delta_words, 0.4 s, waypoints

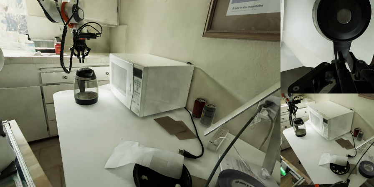R -380 177 968, 4 100 1, -79 4 -62, 14. Camera 444, 3 36 93, 100 -9 0

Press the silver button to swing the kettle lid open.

R left 2 down 8 near 8 tipnear 1 ccw 1 tipleft 2 close 14
